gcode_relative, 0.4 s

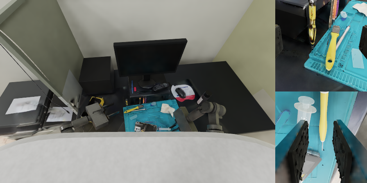R 311 -245 67, -8 35 -93, -97 -22 0, 21. L 441 164 135, 54 -78 -32, -82 -57 1, 69. Base. Camera 63 0 909, 56 0 -83, 0 -100 0

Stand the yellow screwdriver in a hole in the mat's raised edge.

T1 G91 G1 X-17.0 Y42.7 Z-30.8 A0.4 B0.7 C-0.6 S21.3
T2 G91 G1 X0.0 Y0.0 Z0.0 A0.0 B0.0 C0.0 S70.3
